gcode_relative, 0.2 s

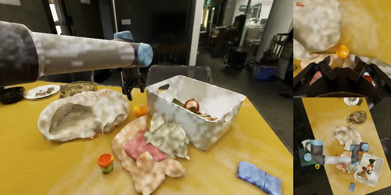R 713 -37 124, 4 -13 -99, 95 -30 8, 85. Camera 116 -335 470, 81 33 -48, 36 -93 -3

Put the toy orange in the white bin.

G91 G1 X0.7 Y-1.6 Z-12.2 A0.0 B0.0 C0.0 S85.0
